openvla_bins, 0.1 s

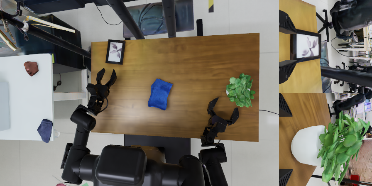R 501 43 1018, 52 -82 24, 86 49 -15, 108. L -188 -137 1108, 23 -86 46, 97 14 -21, 61. Camera 1126, -21 0 -98

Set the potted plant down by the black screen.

134 130 127 123 128 108 254 128 128 128 128 128 128 142
